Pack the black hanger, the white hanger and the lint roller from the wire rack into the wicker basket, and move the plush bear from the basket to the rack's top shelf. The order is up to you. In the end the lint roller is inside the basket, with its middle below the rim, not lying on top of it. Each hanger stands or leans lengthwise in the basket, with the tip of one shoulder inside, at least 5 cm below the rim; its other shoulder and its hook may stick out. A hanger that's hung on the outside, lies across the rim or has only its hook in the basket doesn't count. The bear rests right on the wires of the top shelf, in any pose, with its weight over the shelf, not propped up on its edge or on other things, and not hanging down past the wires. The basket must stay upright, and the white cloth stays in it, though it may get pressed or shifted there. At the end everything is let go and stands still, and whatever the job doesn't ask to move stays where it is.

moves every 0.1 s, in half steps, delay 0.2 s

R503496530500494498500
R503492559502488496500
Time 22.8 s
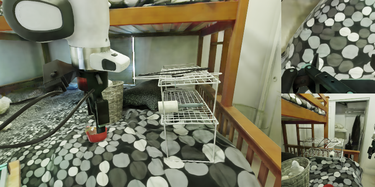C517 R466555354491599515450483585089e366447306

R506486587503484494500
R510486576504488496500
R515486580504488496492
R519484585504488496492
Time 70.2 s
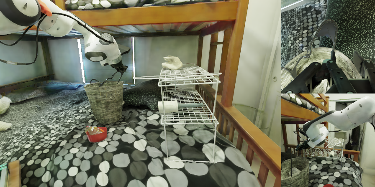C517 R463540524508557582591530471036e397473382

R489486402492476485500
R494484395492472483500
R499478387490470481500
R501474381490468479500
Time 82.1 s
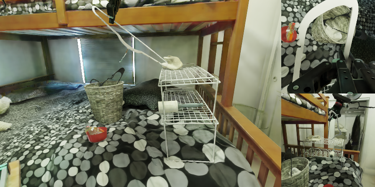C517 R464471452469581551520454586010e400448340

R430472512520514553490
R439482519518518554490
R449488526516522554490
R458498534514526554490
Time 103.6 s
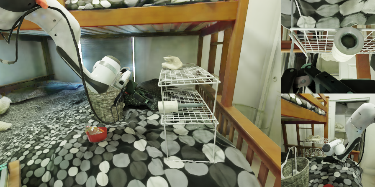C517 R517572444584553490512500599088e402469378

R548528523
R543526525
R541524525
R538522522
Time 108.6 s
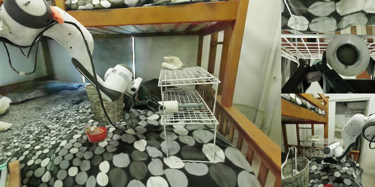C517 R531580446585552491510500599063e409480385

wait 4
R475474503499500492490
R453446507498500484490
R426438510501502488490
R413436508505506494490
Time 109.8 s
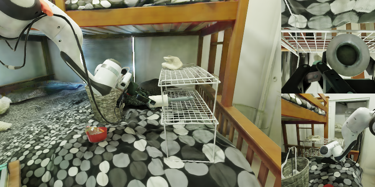C517 R517572451586550492510498599063e400473382

R416466497511512509490
R432468496509510507490
R428466498507510507490
R426466498507512509490
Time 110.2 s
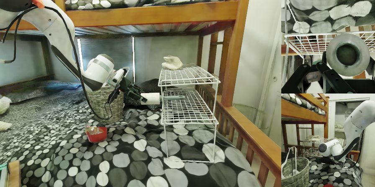C517 R506569452583555492513494599063e397468378

R418464499509512511490
R434468499507510507490
R432464498505508509490
R430464498507510509490
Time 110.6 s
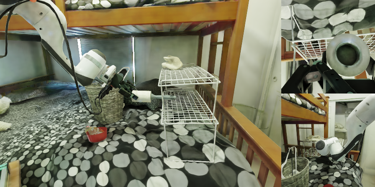C517 R494566454580560492518490598063e394463373

R421460501509510511490
R438464499505508509490
R425448508511510513490
R410432516518514520490
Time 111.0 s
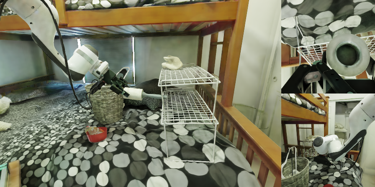C517 R483562456576564493521486597062e391459369

R406410530525516527490
R409390538531518532490
R421380543533518532490
R432378549533520532490
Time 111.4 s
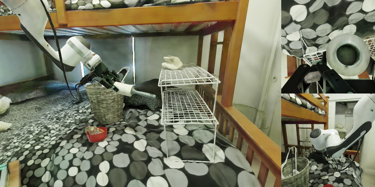C517 R468554461568574496529478593062e389455362

R436382551533520532490
R437388555535520532490
R439394560534520534490
R441398560534520534490
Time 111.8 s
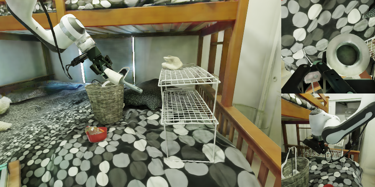C517 R455537468553585506542467585062e388450353

R445404560532520534490
R447410562532520534490
R448420565534522534490
R448426567534522536490
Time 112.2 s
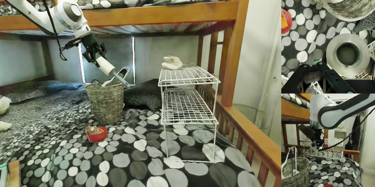C517 R443523477537591520555461574062e388448349

R452434571536524536490
R455440575538524536490
R475458558528520523490
R477464560527520525490
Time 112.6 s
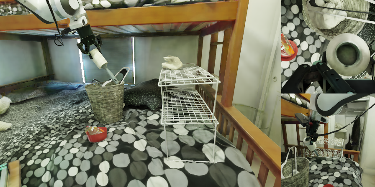C517 R433512485521592534568462563062e388448348

R473464565531522530490
R468462571535524532490
R472464567533522530490
R477472560527520525490
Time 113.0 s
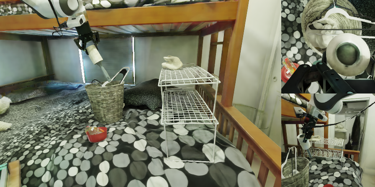C517 R426507493510588546577464552062e388448348

R491486545518516518490
R496492540514516516490
R498494536514516516490
R500494536515514514490
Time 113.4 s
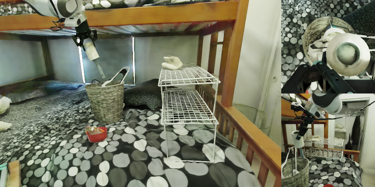C517 R420502499503583556584468544062e387448348

R500494534513514513490
R501496530511512511490
R503496530511512511490
R503496530511512511490
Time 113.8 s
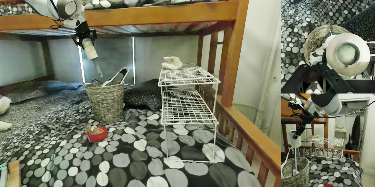C517 R418501502500580561587470539062e387448349

R503496528509512511490
R507498525507510509490
R510500521505510507490
R512502519504510504490
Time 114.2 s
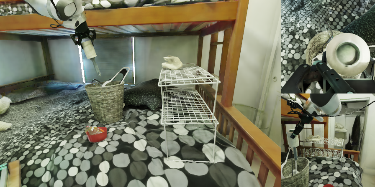C517 R416499504498577564589472537062e387448349

R514502518504510504490
R514504518504508502490
R514504516504508502490
R510504515502506502490
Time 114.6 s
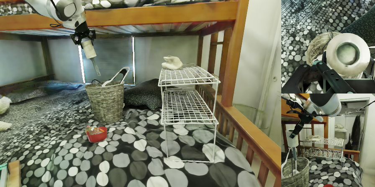C517 R416499505498576564589473536062e387448349

R507502511
R503498508
R501494506
R501492506
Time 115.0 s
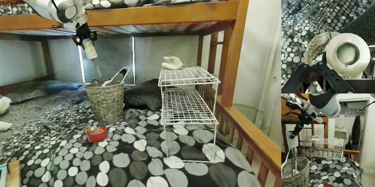C517 R418501506499576565591474533062e387449350

R500494504
R500496502
hold
hold
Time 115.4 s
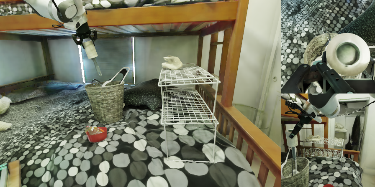C517 R418499507499575566591473532062e387449351

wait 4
R506530503497506506490
R513558506497510512490
R521584510496514516490
R519574508499512512490
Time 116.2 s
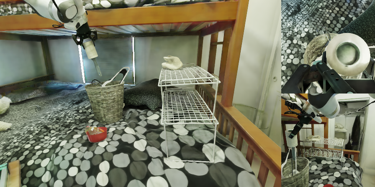C517 R418501507498576565592475531062e387449352

R521578510501514510490
R519578510503516512490
R519586508502516514490
R518570504503514510490
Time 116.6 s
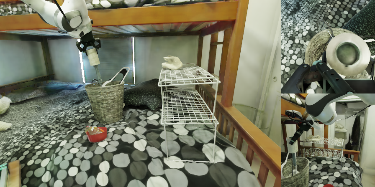C517 R421512509496577563595483526062e388452357

R520572504501514508490
R520576504503514508490
R521584506503516512490
R518568504501512508490
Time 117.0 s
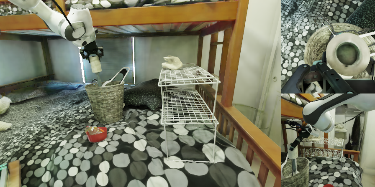C517 R424524511495577563598491519062e389454362

R520572502501510506490
R518574504502510504490
R517582508502512504490
R515592508500512502490
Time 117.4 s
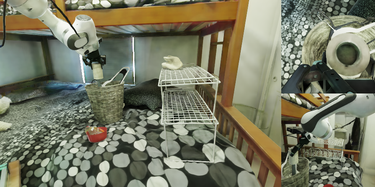C517 R426536512494578563599499511062e390457367

R511598507498510502490
R509592507498508500490
R507588509498508498490
R507582511498506496490
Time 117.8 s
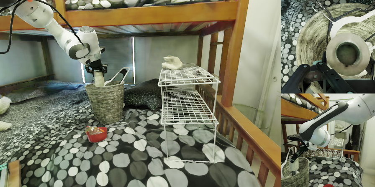C517 R427550513494579561600504504062e391462372

R505574513498506496490
R505550511
R505540511500504496490
R505532511502504496490
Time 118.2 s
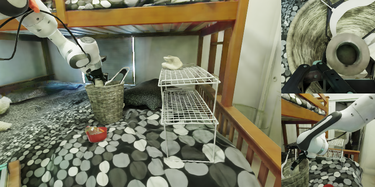C517 R427564513495581558600506501062e391466378

R505528509502504496490
R505526507502504496490
R508524505501504494490
R509520505501504494490
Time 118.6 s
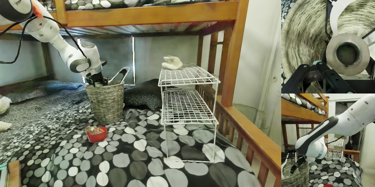C517 R426570514495582558600506499062e391469380

R510520503501504494490
R510520503501502494490
R508522503501504494490
R508516503503504494490
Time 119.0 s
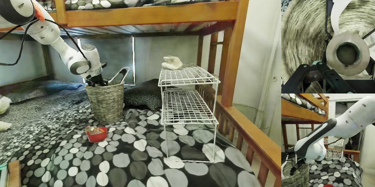C517 R426573515495582557600507498062e392471382

R508508503503502494490
R506500503503502494490
R506496503503502494490
R506494503503502494490
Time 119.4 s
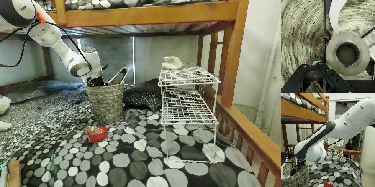C517 R426576515496582556600507498062e392472383

R506494503503502494490
R504496500
hold
hold
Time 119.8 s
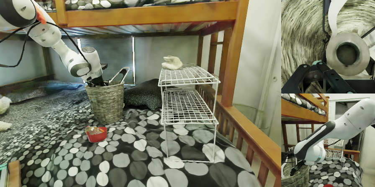C517 R427575515497582557600505497062e392472383

R498502496
R501502494
R503502494
R503502494
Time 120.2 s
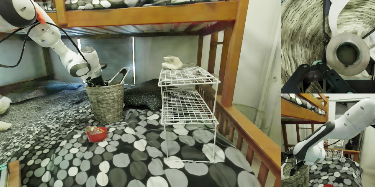C517 R426575516498581558600504497062e391472383

R503502494
R501502494
R498500496
R498500496
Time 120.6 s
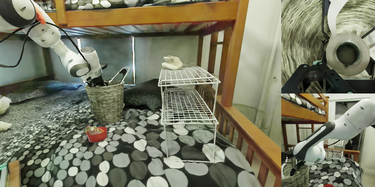C517 R427575516499582558600504497062e391473384

hold
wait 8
R498496498500500500518
R500498498500500500518
R500498500500500500518
